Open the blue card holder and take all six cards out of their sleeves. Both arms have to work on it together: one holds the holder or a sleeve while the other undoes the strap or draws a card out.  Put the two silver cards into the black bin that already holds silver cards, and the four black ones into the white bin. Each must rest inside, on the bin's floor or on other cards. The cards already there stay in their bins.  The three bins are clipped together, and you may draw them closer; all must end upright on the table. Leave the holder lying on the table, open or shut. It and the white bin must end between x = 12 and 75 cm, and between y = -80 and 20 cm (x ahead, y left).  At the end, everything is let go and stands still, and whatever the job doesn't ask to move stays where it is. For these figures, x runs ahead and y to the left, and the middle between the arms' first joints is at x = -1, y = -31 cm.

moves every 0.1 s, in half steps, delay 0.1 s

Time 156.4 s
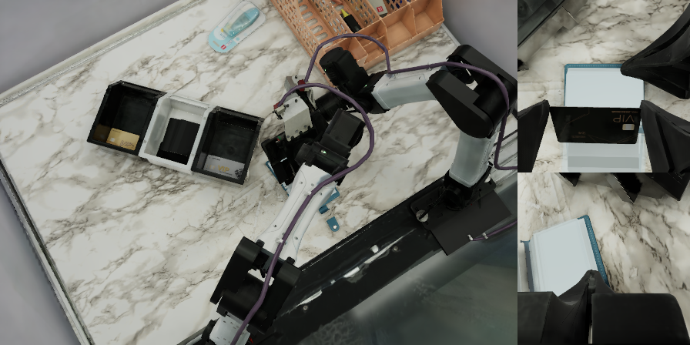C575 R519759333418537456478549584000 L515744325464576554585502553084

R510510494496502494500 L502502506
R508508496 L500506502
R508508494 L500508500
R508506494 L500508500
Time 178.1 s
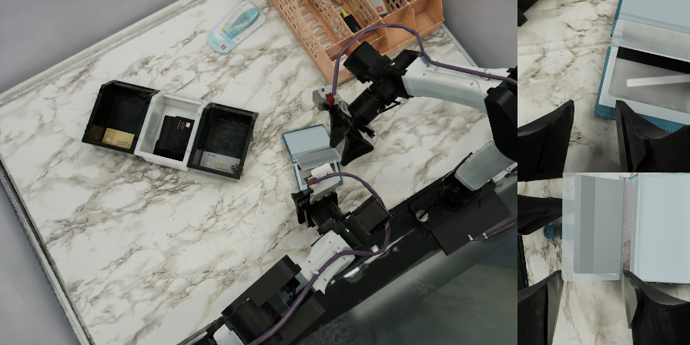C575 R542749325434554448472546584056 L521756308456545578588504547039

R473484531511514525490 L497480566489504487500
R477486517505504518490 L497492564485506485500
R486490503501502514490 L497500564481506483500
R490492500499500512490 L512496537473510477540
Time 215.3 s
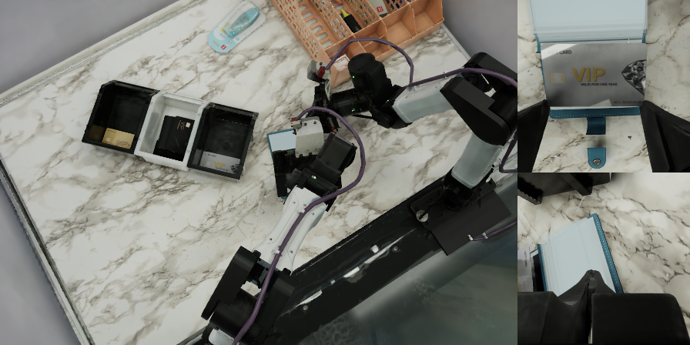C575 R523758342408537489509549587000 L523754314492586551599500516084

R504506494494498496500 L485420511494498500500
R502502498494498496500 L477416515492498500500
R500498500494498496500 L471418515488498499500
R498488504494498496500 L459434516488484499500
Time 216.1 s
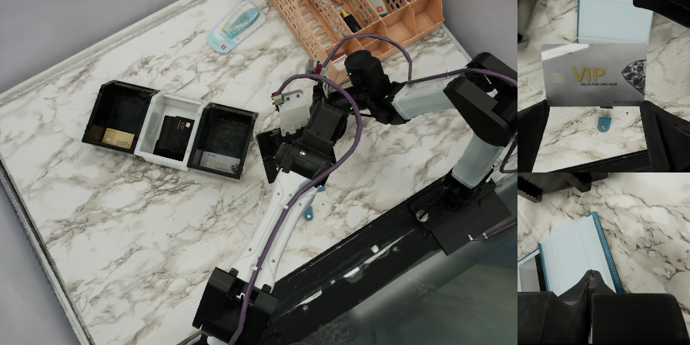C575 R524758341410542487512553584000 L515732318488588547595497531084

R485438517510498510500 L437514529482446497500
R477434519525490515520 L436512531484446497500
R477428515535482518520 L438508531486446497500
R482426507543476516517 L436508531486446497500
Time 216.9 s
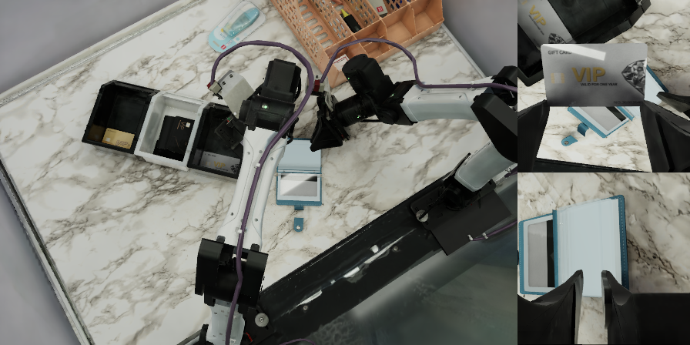C575 R530756332419553477506547588019 L497730328475592529566494575084

R475422513553470520500 L435512525484444495500
R475426515553472520500 L439520517482444495500
R473430513551472520500 L443526511480444495500
R476442503549476518540 L449550510480452495500
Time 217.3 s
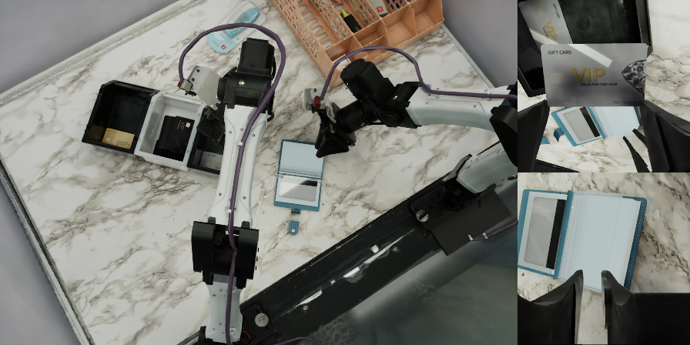C575 R533755327424560473493534594019 L487728334471594520544494590084

R476450495549482516540 L456572508482460495500
R472458495547486518538 L468596501484474497500
R476470495541492516512 L480608499488486499500
R474476505535496516508 L492606502492494500500
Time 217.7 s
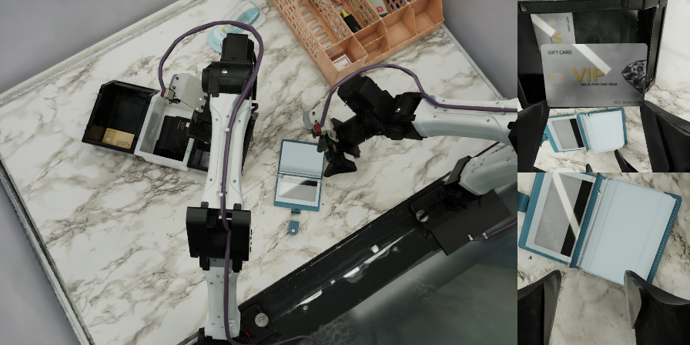C575 R535755320431567472482521596065 L481736335470595509526500596084

R467474511533500518500 L497590512
R470476507527500517500 L497568522
R472478503523500517500 L497558522506498498500
R474480501517500515500 L497548520
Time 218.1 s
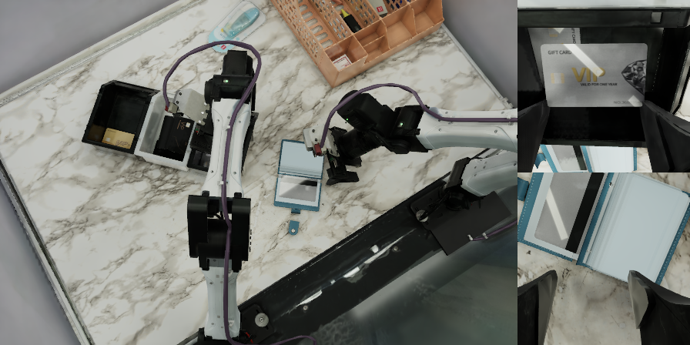C575 R536757317433571479479509597069 L481749333470595504525503597084

R474480501513500515500 L497538516
R474478503507500514500 L495536512
R476476505503502514500 L496536506
R476476505501502514500 L496536506
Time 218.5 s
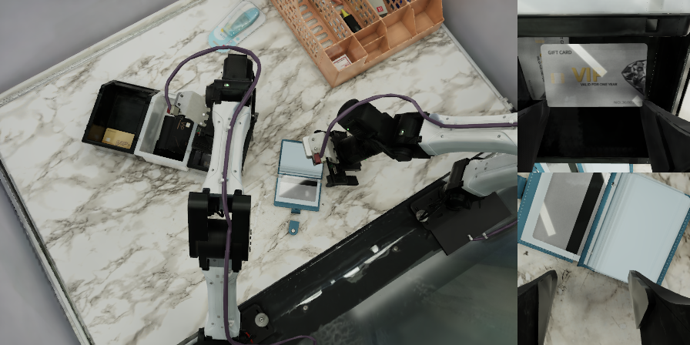C575 R536758317433572483478503598069 L481753335471595507525501597084

R476476505499500516500 L494536504
R476476505499502516500 L494538504
R476476505499500516500 L494538502
R476476505499500514500 L494532502
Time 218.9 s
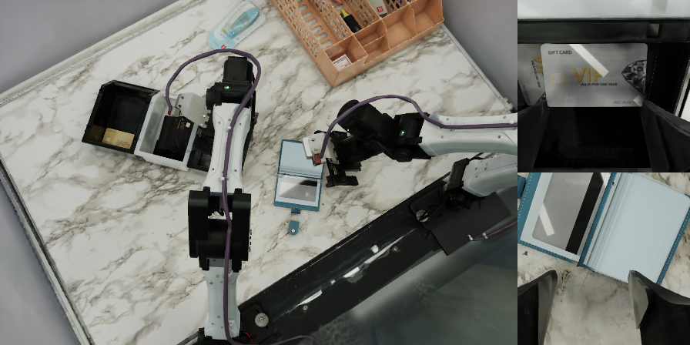C575 R536758317433572484478502598069 L481755335471595508525500597084

R476476505499500514500 L494528502
R478476505499500512500 L494526500
R478478507501500512500 L494526498
R479480511504500510500 L494526498494498502500
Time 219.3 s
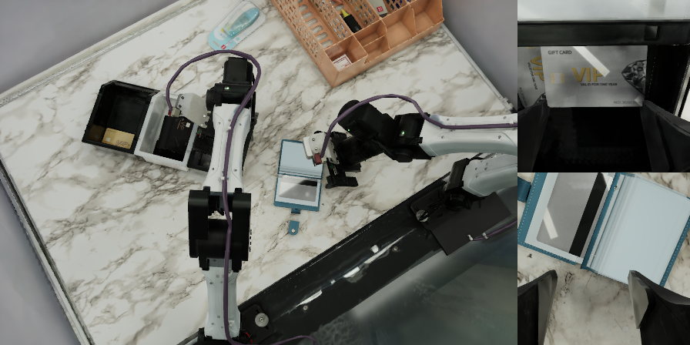C575 R535757316432571482478504597069 L481755335471595509525499597084

R481482513506502510500 L494526498494498502500
R485484511504502508500 L494524498494498502500
R488486509504500506500 L494516498
R494490508 L496504500
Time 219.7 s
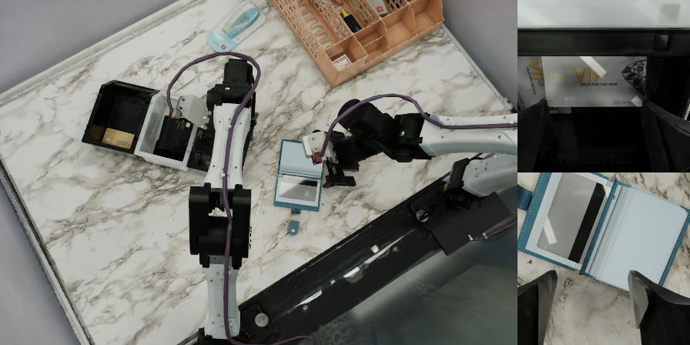C575 R534756316430569482478503597069 L481759335471595506524502597084

R494492504 L498496502
R496492504 L500494502
R496492504 L500494502
R496492504 L500494502
R496492504 L500494502
R498494504 L498494502
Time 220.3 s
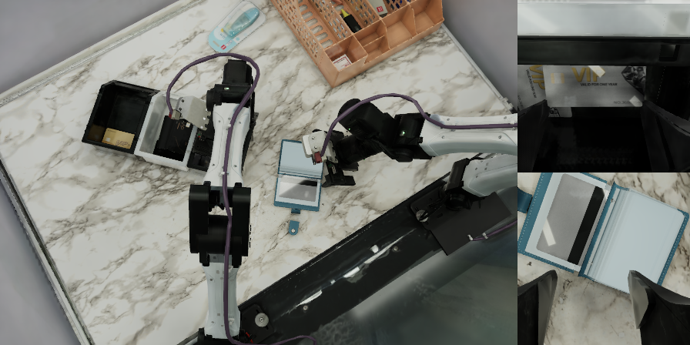C575 R533755316429568482478502597069 L481759335471595505524502597084

L500494502
L500494502
R502504500 L500494502
R502504498 L500494502
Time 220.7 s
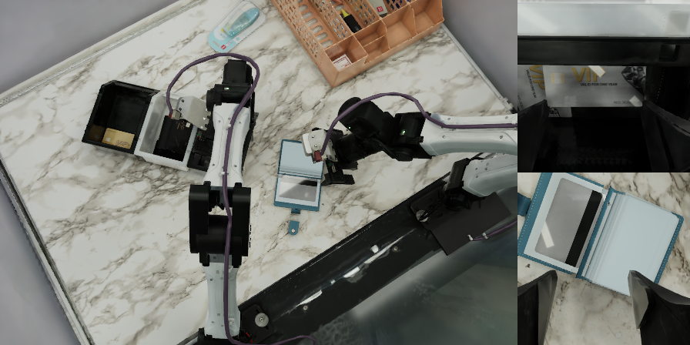C575 R533755317428567483478501597069 L480759335470595505524502597084

R502504498 L500494502
R502504498 L500496502
R502504498
R502504498
R502504498
hold
L500498498500502500514
hold
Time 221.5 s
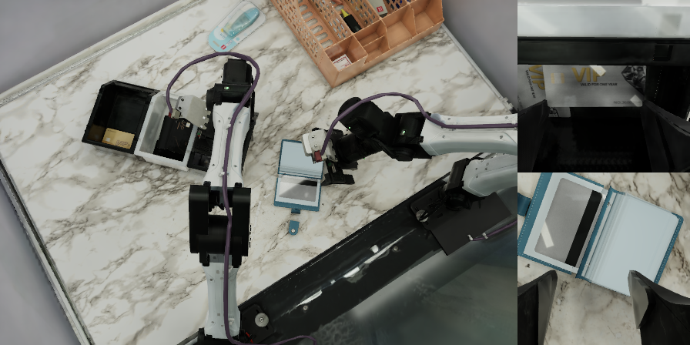C575 R533755317428567483478501597069 L480759335470595506524502597084

hold
hold
hold
hold
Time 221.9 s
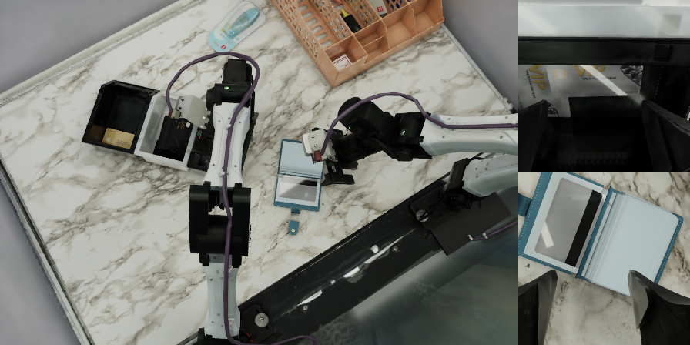C575 R533755317428567483478501597069 L480759335470595506524502597087

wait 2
L500470498
L500440498
L500410500
L500418502
L502414490500500500460
L503416474496500500460
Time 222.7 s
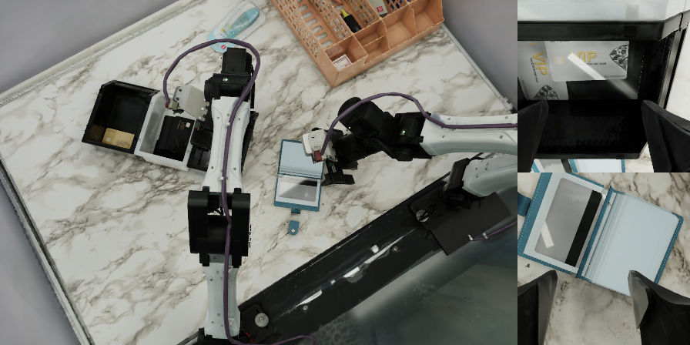C575 R533755317428567483478501597069 L480749337470595508524499597081

L505402472496500500462
L509416468504512504489
L512436459512526509493
L517464445515538515500
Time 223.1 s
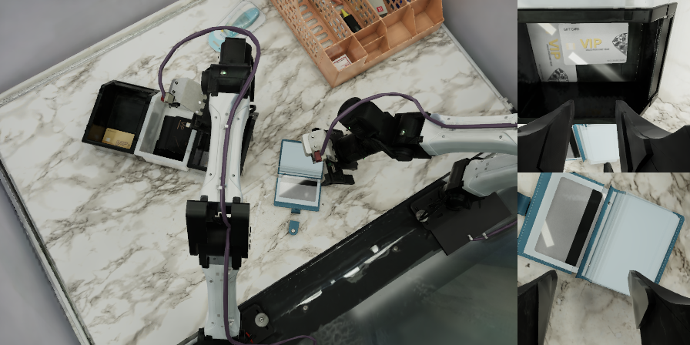C575 R533755317428568483478501597069 L480738335470595508526500597038

L526476451523544515500
L529484471531548515500
L529492481535548516500
L527496485535548518500
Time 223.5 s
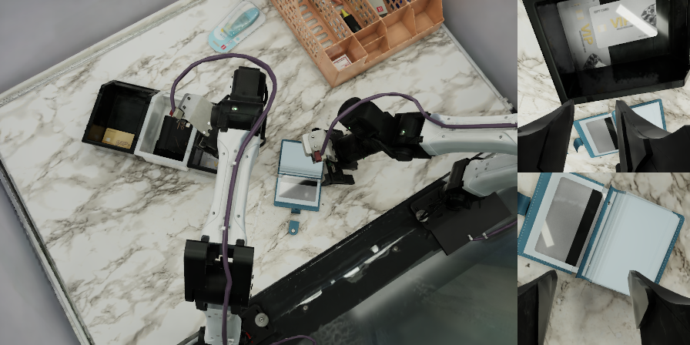C575 R533755317428568483478501597069 L484735321466592520545497589038

L527496487537548518500
R501500484500516500500 L529494489537548516500
R500500466500530500500 L530494491537548516500
R498500452500542500500 L530494491537548516500
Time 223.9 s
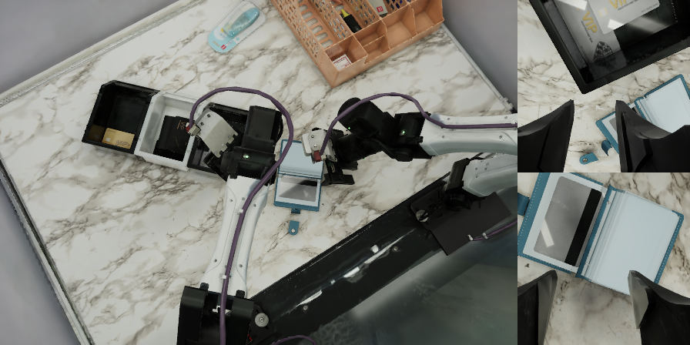C575 R533755316429569484480502598069 L487736313467586538565491576038

R492494452502550504500 L532496493537548516500
R485490467502558508500 L532498491535548516500
R485494477502562508500 L534498492535548516500
R488502495502550510500 L538502492533548516500
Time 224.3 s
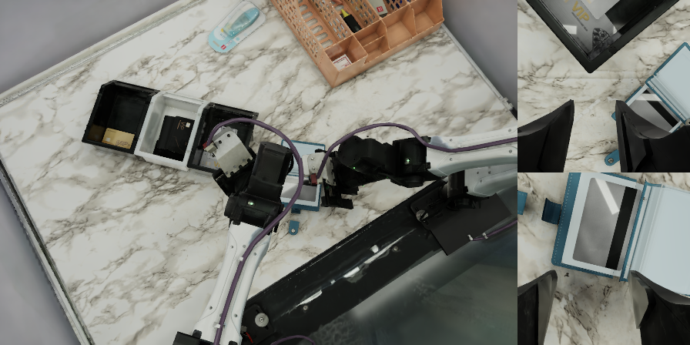C575 R533757305430571494493501600069 L491737306472578556581488557038

R490510510502538510500 L541504490533548516500
R493520520502528508500 L543508490531550515500
R493522516502518508500 L543508490531550513500
R491510512500512508500 L544510492531550513500
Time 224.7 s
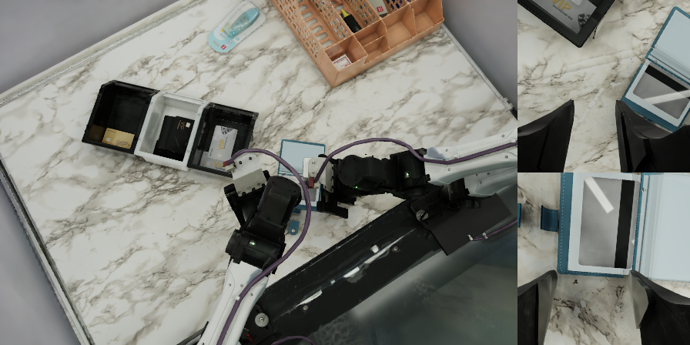C575 R533760303430571505508501600069 L496740299482569570593490534038

R490498508502510510500 L546510492531550513500
R488492507502508510500 L550512492532552511500
R490492508502508510500 L552510492530552511500
R492494506502508508500 L558514497530548509500
